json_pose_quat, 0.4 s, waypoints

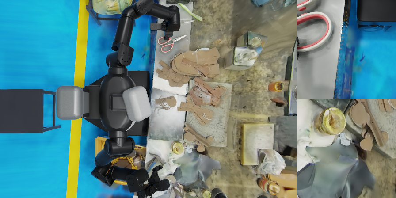R 270 -450 255, 53 19 -83, 38 -92 3, 92. L 288 478 26, -9 -7 -99, 1 100 -8, 8. Camera 158 -13 2000, 0 2 -100, 100 -1 0
{"right": {"position": [0.270, -0.450, 0.255], "rotation": [0.043, -0.936, -0.192, -0.292], "gripper": 0.092}, "left": {"position": [0.288, 0.478, 0.026], "rotation": [0.043, -0.004, -0.998, 0.038], "gripper": 0.008}}

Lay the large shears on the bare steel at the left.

{"left": {"position": [0.287, 0.479, 0.024], "rotation": [0.043, -0.008, -0.998, 0.037], "gripper": 0.028}}
